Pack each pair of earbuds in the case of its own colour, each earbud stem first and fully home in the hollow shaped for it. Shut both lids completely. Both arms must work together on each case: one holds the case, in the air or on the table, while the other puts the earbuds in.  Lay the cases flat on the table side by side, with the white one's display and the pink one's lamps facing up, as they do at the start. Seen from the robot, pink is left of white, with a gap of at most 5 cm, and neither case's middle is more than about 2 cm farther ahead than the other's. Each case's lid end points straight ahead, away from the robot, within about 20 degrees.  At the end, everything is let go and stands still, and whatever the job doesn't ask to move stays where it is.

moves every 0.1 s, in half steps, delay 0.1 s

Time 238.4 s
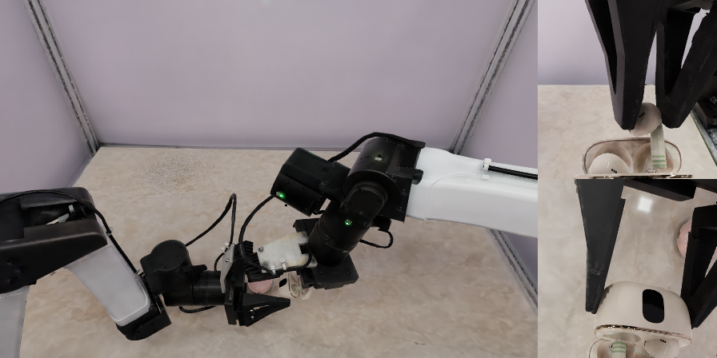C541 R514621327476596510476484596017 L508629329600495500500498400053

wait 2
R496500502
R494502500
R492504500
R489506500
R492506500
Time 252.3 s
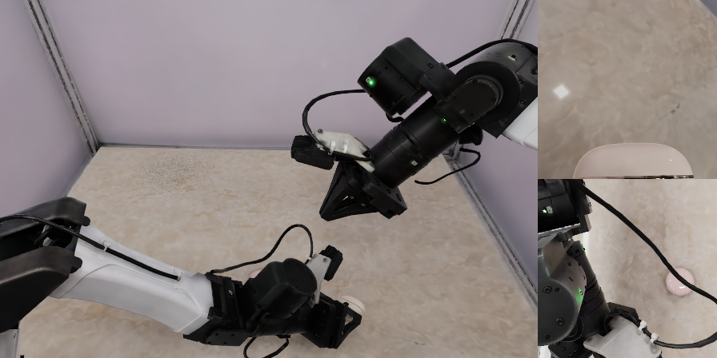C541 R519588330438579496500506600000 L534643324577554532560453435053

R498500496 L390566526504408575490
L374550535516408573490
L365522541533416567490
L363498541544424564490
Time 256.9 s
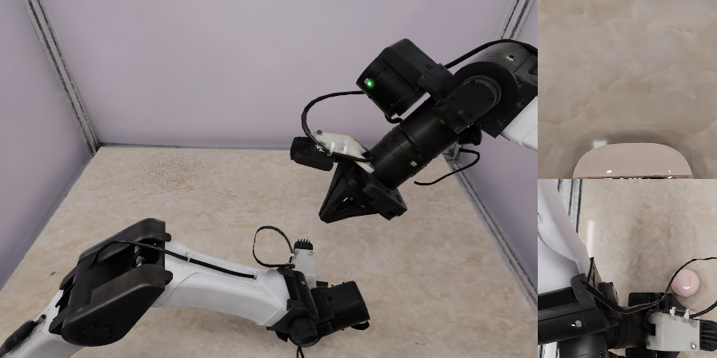C541 R518588330438579494499507600000 L515661349502564577600505493053

L500498500501500499514
L500498500501500499512
hold
L500496500
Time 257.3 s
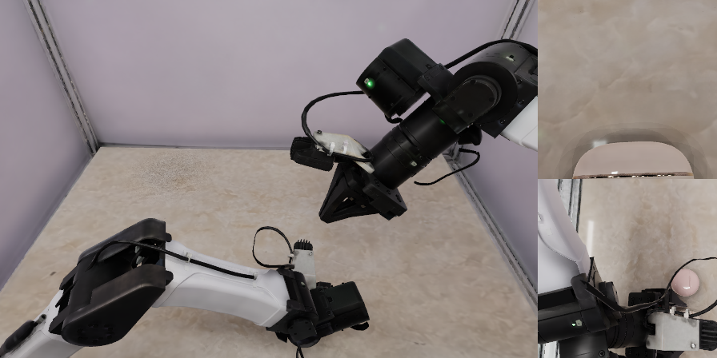C541 R518588330438579494499507600000 L515661349502564577600505493066

L501494501
R508500532506514503500 L509470484501500496500
R516498565512528508500 L517444470501502493500
R544510591511550505500 L516420463503502494500
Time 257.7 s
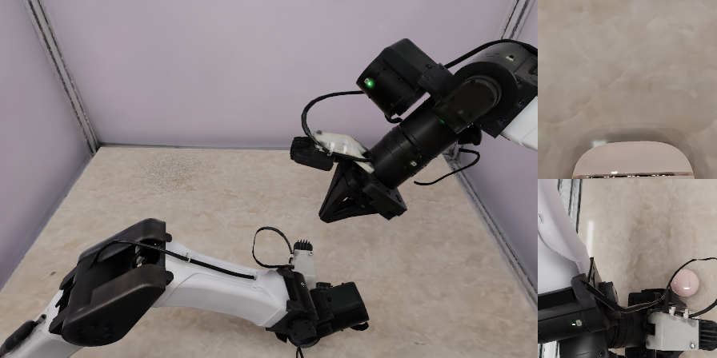C541 R518588331438578495500507600000 L515661349502564577600505493066

R573524610510570498500 L514396461507500493500
R597532605505580494500 L513372460505498491500
R608538599503584491500 L507358463505496491500
R596536576500572492500 L502348460504496496500
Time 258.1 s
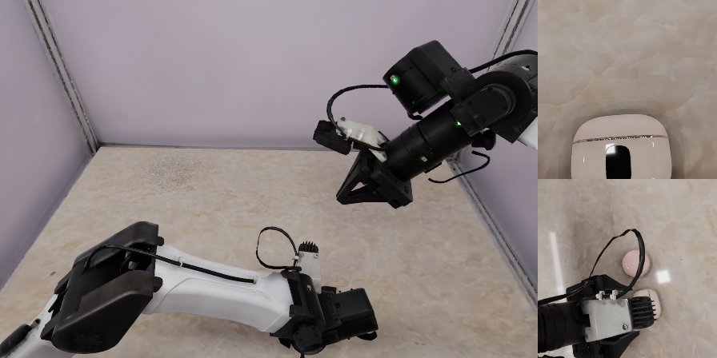C541 R530593345441579517533504594000 L517652343504564576599506491066

R580530558500560492500 L494346456501496499500
R545518537503538494500 L484344452
R526512525503524497500 L473344450
R515506517503514497500 L466368457503496503500
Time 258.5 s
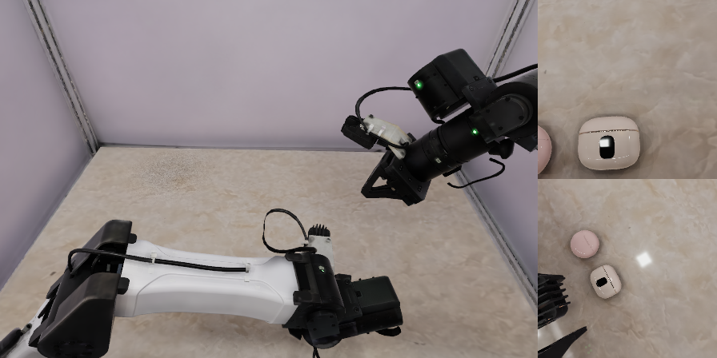C541 R539596351448581528552504585000 L520635337504565576599504491066

R513506512504512498500 L464390469506496503500
R512506511503510497500 L467422483506496503500
R512506511503508497500 L471444492507496501500
R509502508503506497500 L481452496507496498500
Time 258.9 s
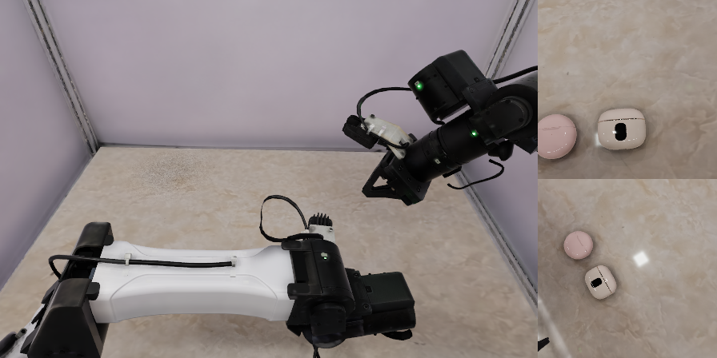C541 R539596352450581529555503584000 L517627333502566575599508491066

R507502507 L489452498505496494500
R504502501 L491450497507498493500
L494452497507498493500
L494458497507498493500
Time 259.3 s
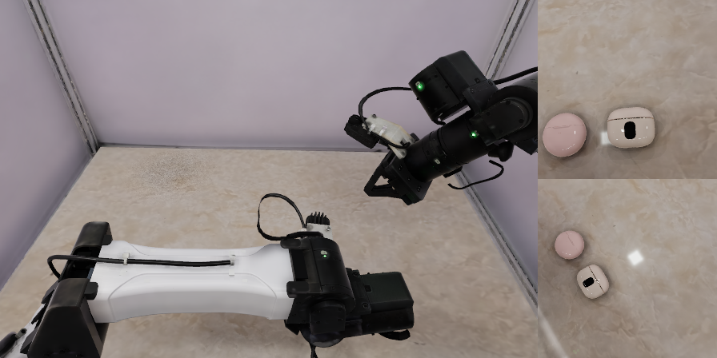C541 R540597353451581531556502583000 L516626333501566576599508492066

L497466497505498494500
L497478500
L499494501
L499504501
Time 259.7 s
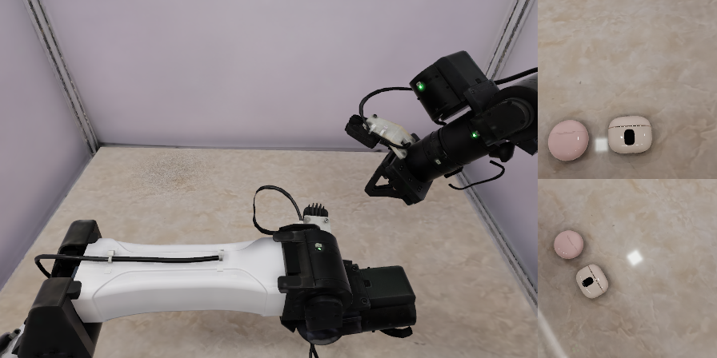C541 R540597353451581532556502583000 L515620333503563577600505493066

L500508500
L500508500
L501508501
L501508501
L501508501
L501508501
L501508501
L500508500
L500506500
L500506500
L500506500
L500506500
L501506499
L501506499
L501506499
L501506499
L500506500
L500506500
L500506500
hold
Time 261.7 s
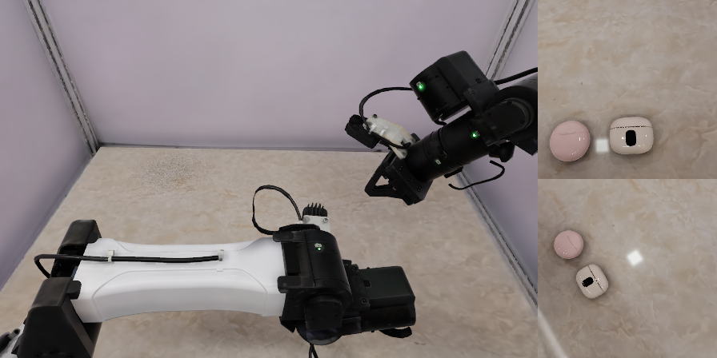C541 R540597353451581532556502583000 L515620333502563578600505493066

hold
hold
hold
hold
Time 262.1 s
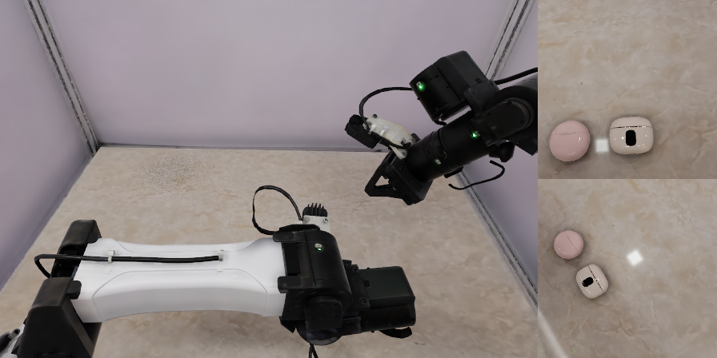C541 R540597353451581532556502583000 L515620333502563578600505493066

done
